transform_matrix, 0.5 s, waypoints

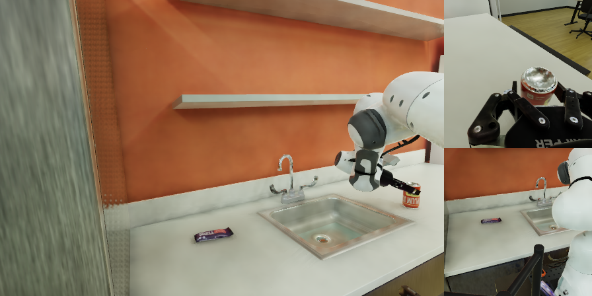R 485 -640 187, -42 -80 -42, -88 47 0, 64. Camera -57 449 541, 92 -36 -14, -37 -93 -5
matrix: -0.202 -0.883 -0.424 0.485 -0.372 0.469 -0.801 -0.640 0.906 -0.004 -0.424 0.187; gripper: 0.064

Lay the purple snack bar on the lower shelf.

matrix: -0.207 -0.879 -0.429 0.485 -0.370 0.477 -0.797 -0.640 0.906 -0.006 -0.424 0.187; gripper: 0.083
